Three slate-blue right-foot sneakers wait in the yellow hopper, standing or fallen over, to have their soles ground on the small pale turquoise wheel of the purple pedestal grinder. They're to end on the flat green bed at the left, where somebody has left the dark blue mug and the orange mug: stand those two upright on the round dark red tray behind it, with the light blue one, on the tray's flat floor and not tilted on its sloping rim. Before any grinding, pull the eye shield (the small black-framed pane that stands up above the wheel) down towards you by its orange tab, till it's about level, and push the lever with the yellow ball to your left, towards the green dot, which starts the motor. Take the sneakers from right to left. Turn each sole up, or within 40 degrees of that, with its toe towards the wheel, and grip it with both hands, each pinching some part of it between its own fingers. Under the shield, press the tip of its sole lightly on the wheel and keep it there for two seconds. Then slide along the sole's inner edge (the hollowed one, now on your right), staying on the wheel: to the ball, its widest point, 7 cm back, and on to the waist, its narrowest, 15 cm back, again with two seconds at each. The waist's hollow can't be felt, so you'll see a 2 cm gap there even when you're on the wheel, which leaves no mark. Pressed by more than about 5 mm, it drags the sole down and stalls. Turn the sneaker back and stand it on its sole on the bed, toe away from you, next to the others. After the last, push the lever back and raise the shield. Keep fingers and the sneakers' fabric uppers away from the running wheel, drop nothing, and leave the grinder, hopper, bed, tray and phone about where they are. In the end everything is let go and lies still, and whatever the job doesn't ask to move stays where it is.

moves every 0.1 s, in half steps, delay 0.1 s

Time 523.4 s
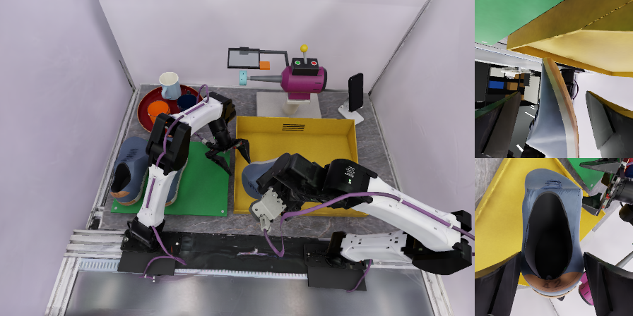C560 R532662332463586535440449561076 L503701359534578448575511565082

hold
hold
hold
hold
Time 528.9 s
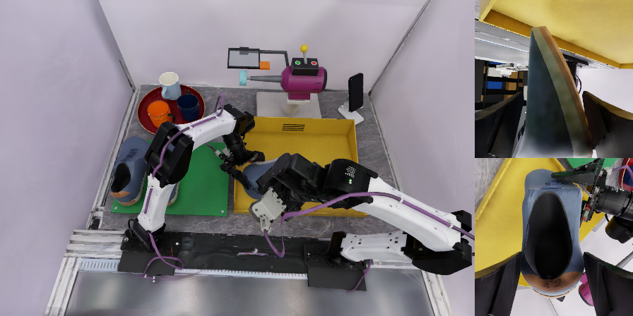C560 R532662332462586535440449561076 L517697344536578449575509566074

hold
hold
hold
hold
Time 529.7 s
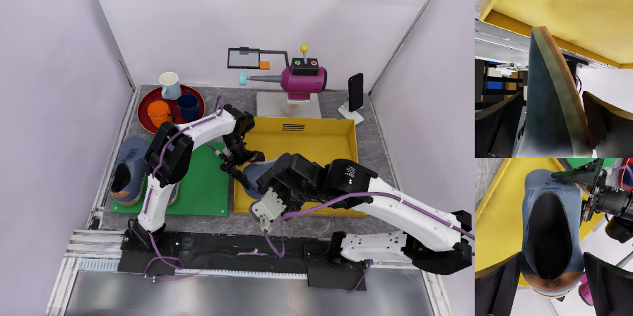C560 R532662332462586535440449561076 L517697344536578449575509566074

R496498505506498494490 L501500509504496495490
R490498511509494488490 L501498518510494489490
R482496520517490478490 L502496534517490478490
R474494527524486470490 L503494545524486470490
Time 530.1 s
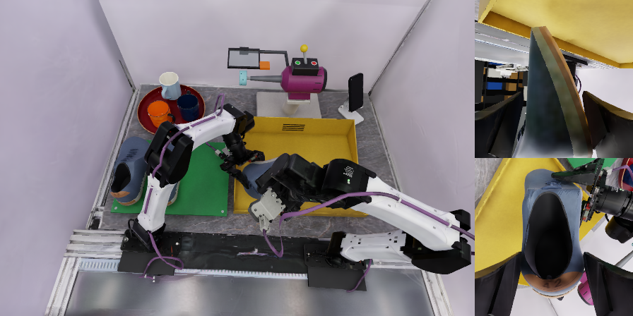C560 R531662333464586536439449560075 L517697345537578450575507566074

R470492532530482464490 L505488555529482462490
R474490534534482459490 L511484561531480458490
R476490535536480458490 L516482563532480456490
R479492536535480456490 L519480563533482453490
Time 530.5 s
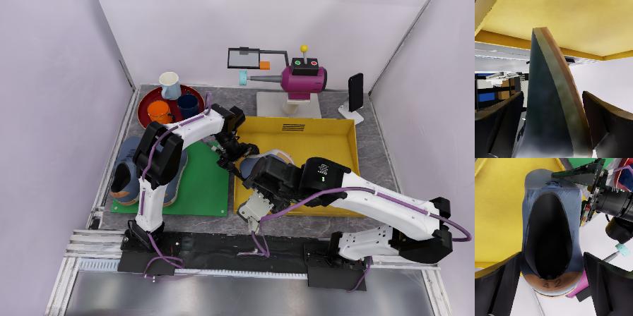C560 R525662336474586544428453550075 L515697352550578463570489571074

R481492535535480456490 L520476565531482451490
R482490536535480456490 L519472568533480450490
R484490535535480454490 L519468568533480450490
R484490535537478453490 L518464566533480450490
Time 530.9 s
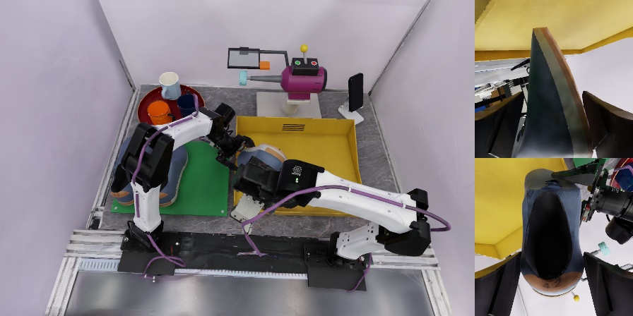C560 R520662341485583553416461538075 L514697360566572477560468574074

R483490538537480453490 L517460569535482449490
R483490538539478452490 L516458570537482448490
R481490539539478452490 L513454569537484448490
R484488535538480454490 L510450564537484448490
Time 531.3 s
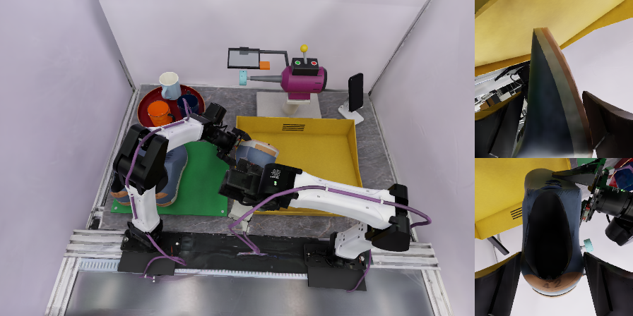C560 R516663345495578563407473526075 L515696368579561492546449573074

R489486528531482463490 L512452551531488458490
R491488524529484467490 L509454543530490461490
R493488520528486472490 L509456539528492465490
R492492518526486473490 L505460536527492468490
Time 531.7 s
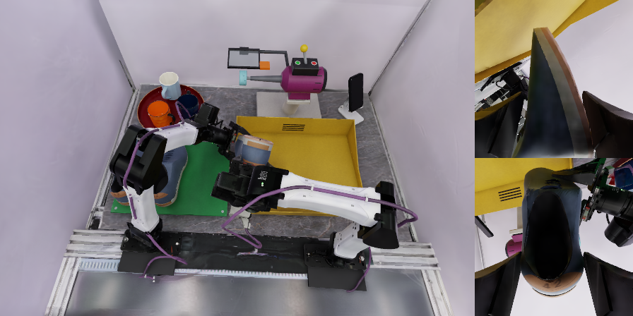C560 R514663349501571570403485517075 L515693375587548503532437570074

R491494517525488476490 L505464532527492470490
R491494512522490478490 L505466527524494474490
R493496511520492479490 L504470523522494475490
R493498511518492480490 L504472523522496475490
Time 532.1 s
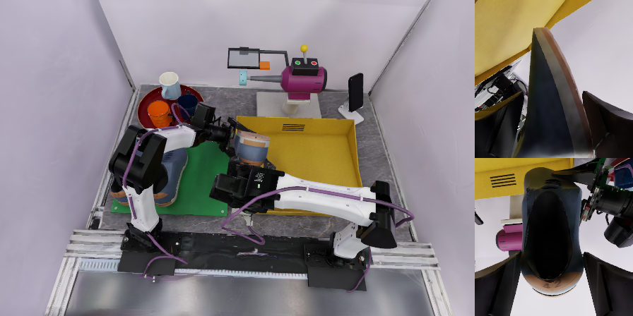C560 R512663351504566575401492512075 L515691379591540510524430567074

R493502511518492480490 L503474521522494475490
R495502508516494484490 L504478519520496479490
R496504505513496487490 L504484511516498484490
R498504501509498492490 L505486509513500487490
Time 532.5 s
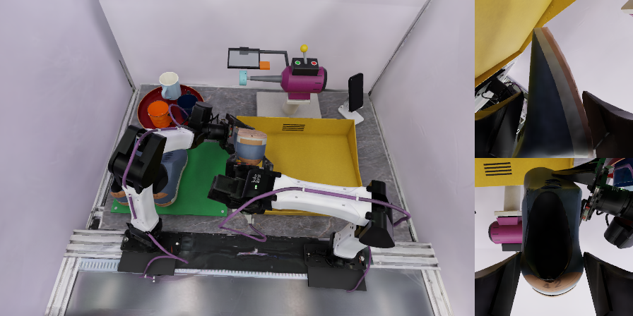C560 R511663352505561579400498508075 L514689382593534515517425564074

R500504500508498493490 L505490504512500488490
R499504498508498493490 L505492501510502489490
R500504500506498494490 L505492501510502489490
R499504498506498494490 L505492501510502489490
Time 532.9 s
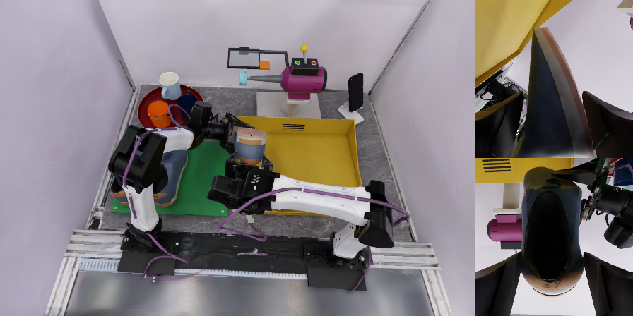C560 R511663353506560580400499508075 L515688383593533516516424563074

R499500498504498495490 L505490501509502492490
R501498497 L504486502511502491490
L504484502510502494490
L504486502511502496490
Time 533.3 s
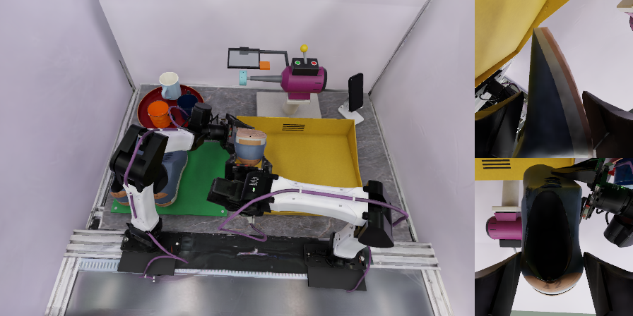C560 R511663352506558581400501507075 L515689383594530516514424563074

L503490501508502498490
L503494501506500499490
L501494502506500499490
L503494501506500499490
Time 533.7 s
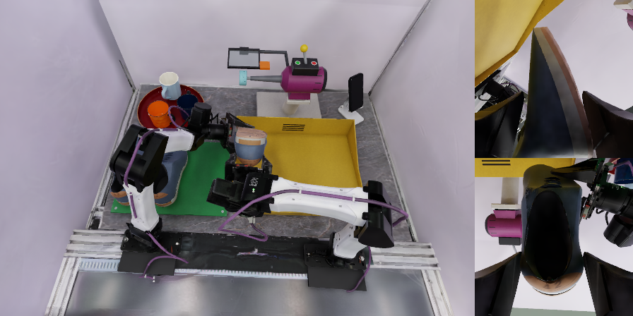C560 R511663352507557582400502507075 L515688383594529516513423562074

L502496499
hold
hold
hold
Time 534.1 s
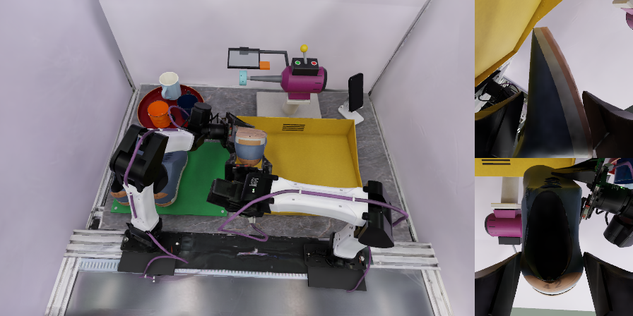C560 R511663352507557582400502507075 L515688383594528517513422561074

hold
hold
hold
hold
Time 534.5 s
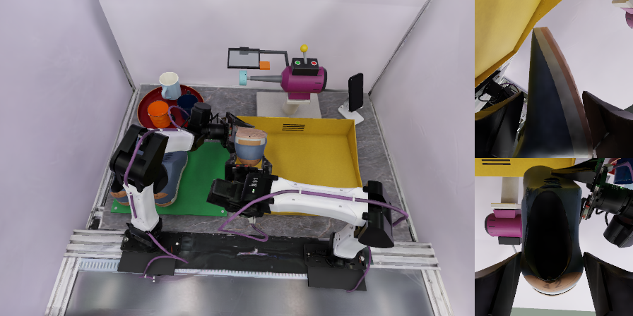C560 R511663352507557582400502507075 L515687383595528517512422561074

hold
hold
hold
hold
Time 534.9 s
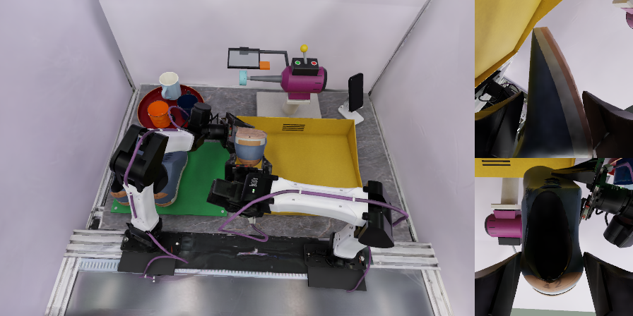C560 R511663352507557582400502507075 L515688383594528517513422561074

hold
hold
hold
hold
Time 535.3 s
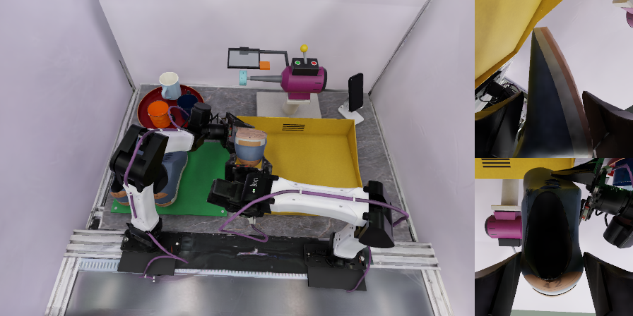C560 R511663352506558581400502506075 L515688383594528517513421561074

hold
hold
hold
hold
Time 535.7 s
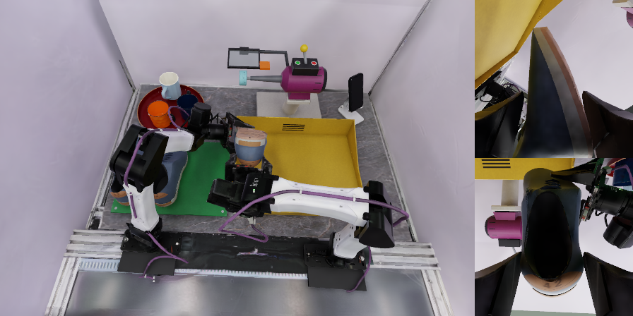C560 R511663352506558581400502506075 L515688383594528517513421560074

hold
hold
hold
hold
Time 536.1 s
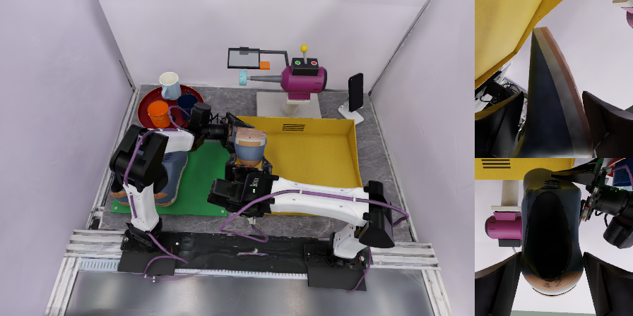C560 R511663352506558581400502506075 L515688383594528517513421560074

hold
hold
hold
R499498503501502502514
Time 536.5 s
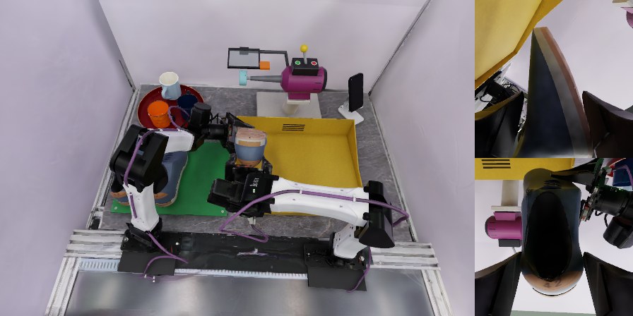C560 R511663352506558581400501506075 L515688383594528517513421560074

R499498503501502502508
R499498503501502502508
hold
R503502501499498491500 L495498503
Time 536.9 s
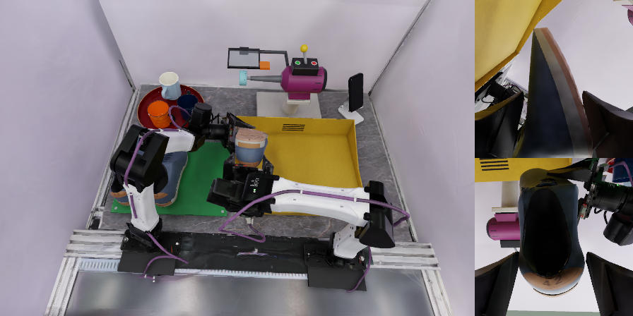C560 R510663352505558581400497508083 L516688383594528517513420559074

R503502501499498491500 L495498503
R503502501499498491500 L497498502
R500490481499498491500 L497498502
R499476463499498491500 L497498502
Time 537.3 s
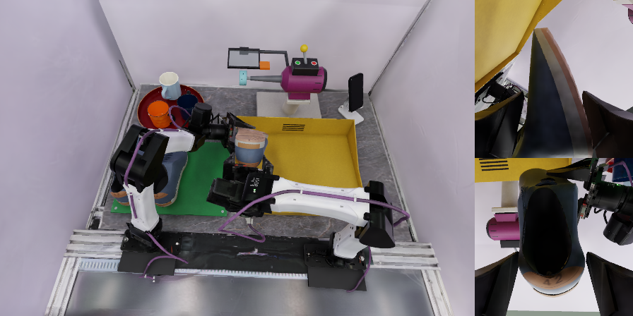C560 R510663352505558581400497508083 L516688383595528517513420558074

R501466446499500491500 L497500502
R502464436500500493500 L495506508494498501490
R509472437500502493500 L494514513493494504490
R518490440496506489500 L494512510492496502490
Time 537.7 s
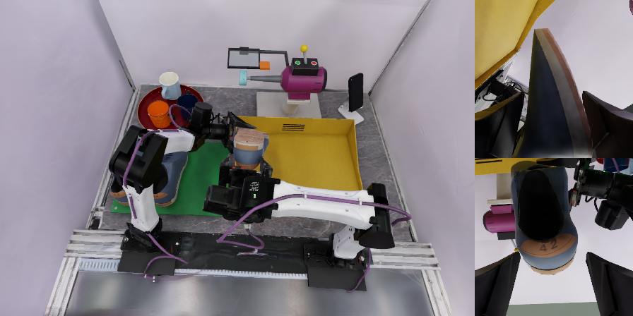C560 R507654345500557582400493505083 L516686381595527515514419556073

R523504452494510497500 L497506511495494503490
R523512461493512509500 L496500514499494503490
R526518469493514523500 L498494515504492502490
R524518474492516533500 L496486516507492500490
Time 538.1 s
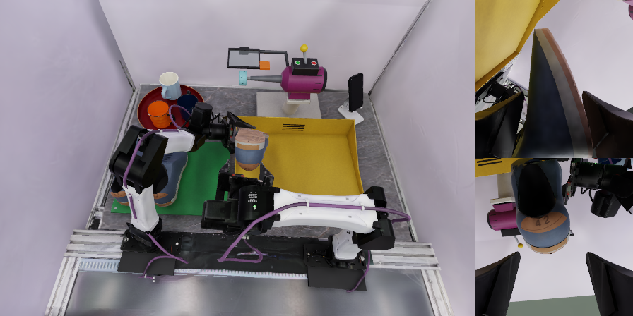C560 R507650338497557582401486506083 L516687382594528517514419557073

R528518476489516541500 L496480516512492500490
R528520476489514544500 L496472516515492498490
R526528478487514545500 L495466515517490497490
R522532478485514546500 L493458516521490497490
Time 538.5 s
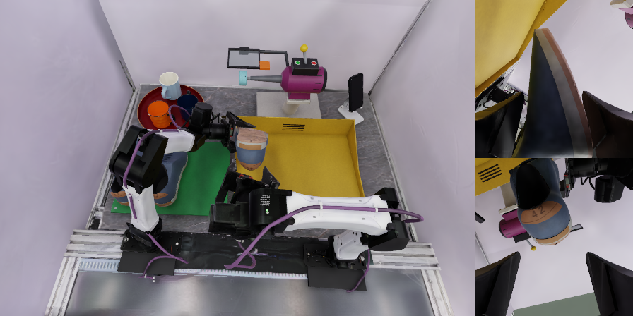C560 R510648336490555583407465512083 L516688384593530521514419556073

R520536479485514549500 L493452516523490496490
R518538480483512550500 L494450513525492495490
R520540479481512551500 L493452511525492495490
R519538482479512552500 L493456511523490496490
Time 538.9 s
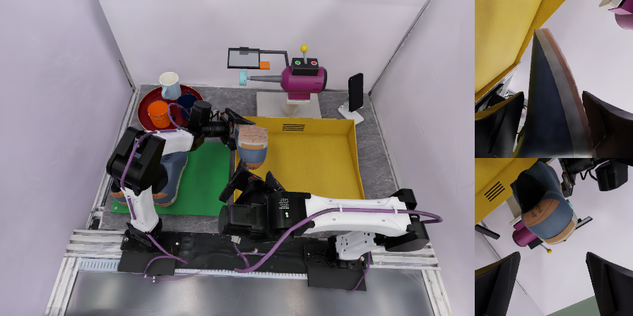C560 R514647335481553583420443518083 L515685386592529526512415552073

R518540483479512552500 L492456510523490496490
R516544484478510550500 L492456510523490496490
R513548483478510550500 L492456510525490495490
R510548485479510547500 L492456510523490496490
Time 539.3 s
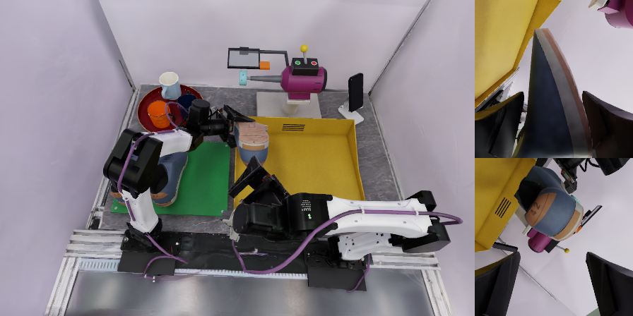C560 R519647334472549582440424525083 L515682387591527531510412546073

R502546485482506536500 L494462506520492495490
R499548487482506536500 L494460506520492495490
R499548487480506537500 L494460506521492497490
R499548487482504529500 L496462505519494496490
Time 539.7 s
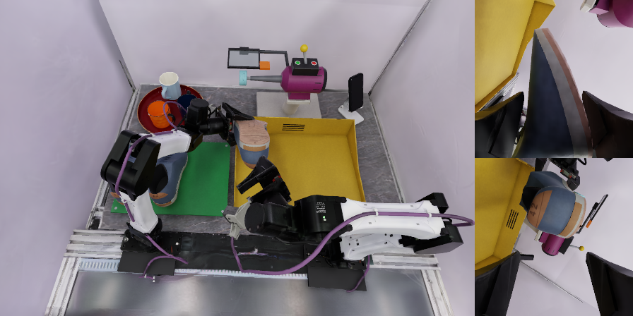C560 R522648333466545583459414530083 L514680388590525536509410542073

R500544488482504536500 L496460505520492498490
R500546488482506541500 L496460505521492497490
R497548490483504531500 L496462505519494496490
R492542491485502518500 L495466503516496495490
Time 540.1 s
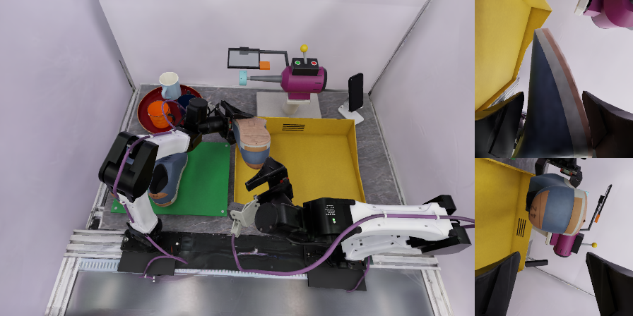C560 R524649333461541583477409534083 L514678390589525540509408538073

R486538492488498507500 L497470502513496495490
R487542489488496500500 L497472499511498496490
R488542491489496497500 L499472498511498496490
R489544490490496494500 L497472499511498496490
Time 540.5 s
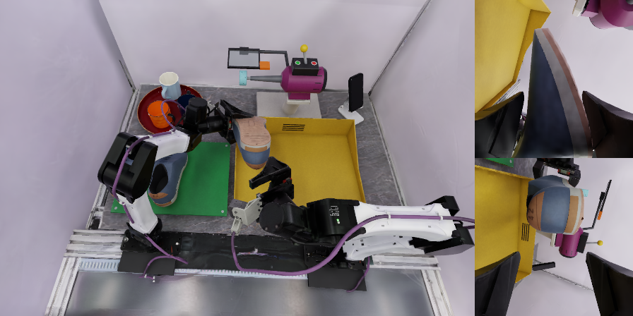C560 R524649333459539583485408536083 L513678390588524541509407536073

R490540492490496494500 L499474498510498494490
R491532493492496495500 L498478501509498495490
R494518494495496496500 L501490502
R498506497
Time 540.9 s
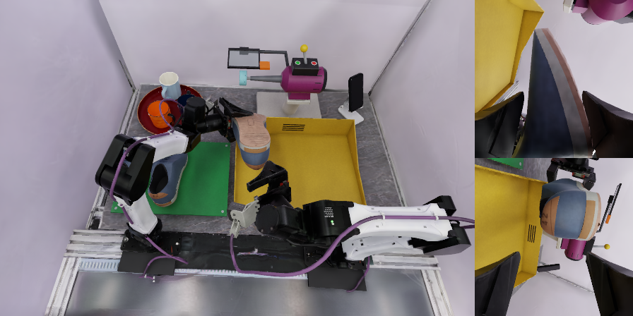C560 R523654332459542581483410539083 L513674390588520542506405531073

L501504502
L500506500
L500506500
L500506500
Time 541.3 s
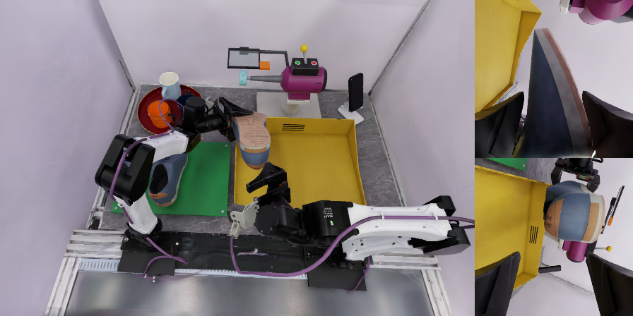C560 R523655332458543580483410540083 L513674390588519543506405530073

L500504500
hold
hold
L500504500
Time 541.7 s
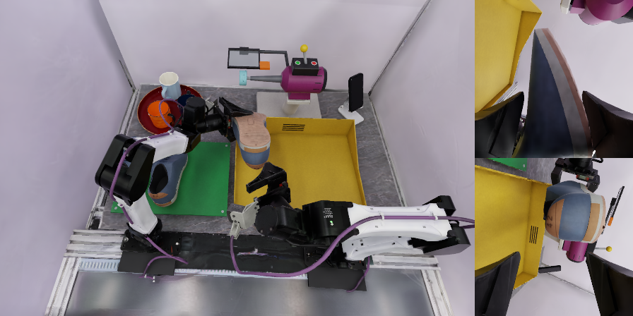C560 R523655332458544580482410540083 L513674390588519543506405531073

L500504500
L500504500
R501496502
R501496502
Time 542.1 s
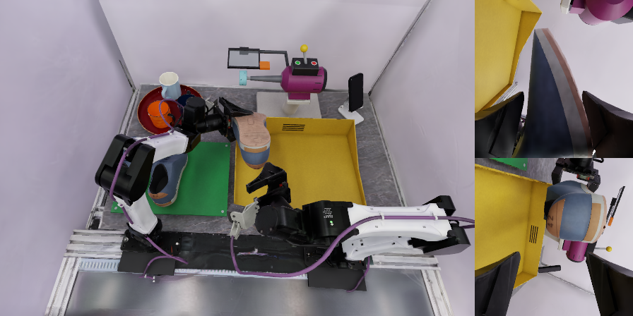C560 R523655332459544580482410540083 L513674390588519543506405531073

R504498502499506517500 L499498503502498503490
R506500503496510533500 L498494504506496503490
R509502504494514548500 L497490506509494504490
R512504505491516556500 L495484508512492505490
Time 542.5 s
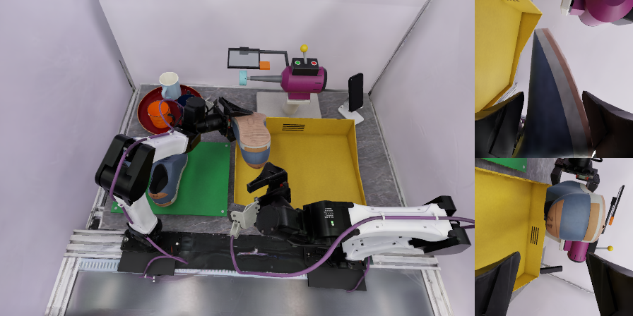C560 R523655332457542580487410541083 L513674390588520544506405531073

R511502507490518562500 L494478506515492505490
R507502508489518564500 L493474504517492506490
R506502510488518565500 L493472504519492505490
R507502512488520565500 L493472504519492505490
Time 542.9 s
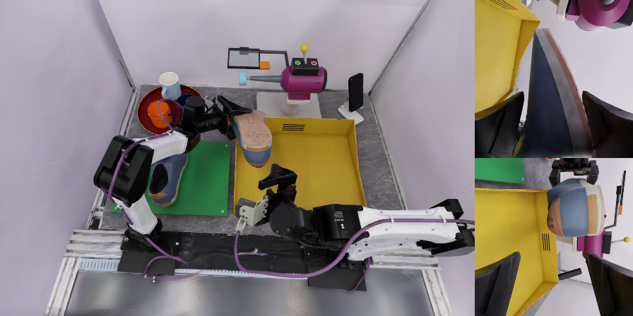C560 R525657331452535580510411545083 L512672392585519548506404527073

R509500515487520568500 L493476504519492505490
R509502515487520568500 L494474506519492505490
R510502517487518568500 L491472505521490504490
R510500517487518568500 L492470507521490504490
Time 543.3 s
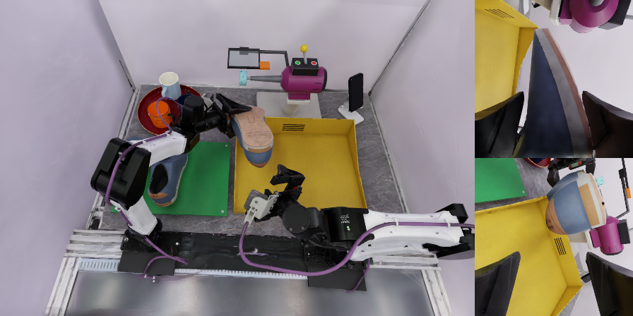C560 R527658332449526582536420548083 L511670393583518552507403522073

R508502518487518568500 L491466505523490503490
R508502518489516567500 L492464507524490502490
R507504519489516567500 L492464507524490502490
R508504521489514567500 L493462509524490502490
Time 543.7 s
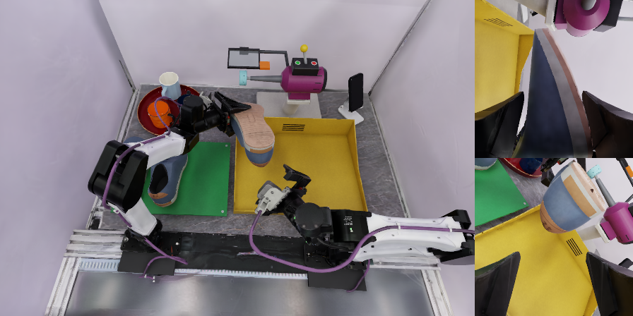C560 R529660334449517584559435548083 L510669394581516557508402517073

R505502520488514570500 L493460509525490504490
R505500520488512570500 L493458509525490504490
R500500519488510570500 L495458508525490506490
R501500521489510572500 L495460508524490509490
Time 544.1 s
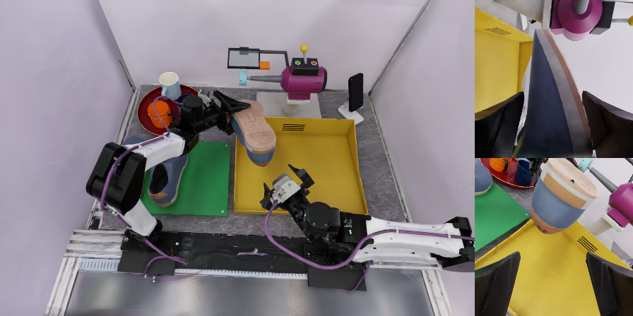C560 R531662337453507588578457545083 L510667395578515561510401512073

R498502520488508570500 L495466508522488510490
R498502520490508569500 L495470508520488514490
R495494512493504555500 L495472508516490511490
R493494511494502552500 L495474508514490512490
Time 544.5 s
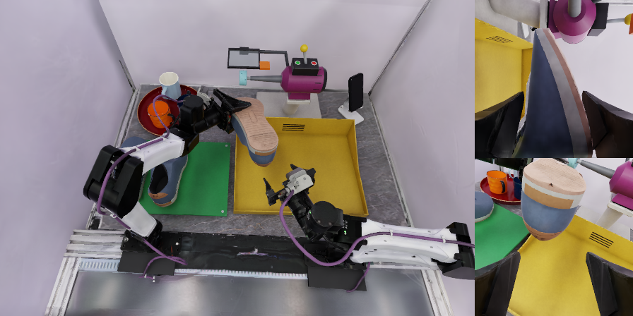C560 R532664340458499591589481541083 L510666395575515565514401506073

R494496513494502552500 L496474509515490514490
R496502514494502545500 L496470509514492512490
R498506515493500546500 L496466509515492514490
R495504515493500551500 L496460509518492515490
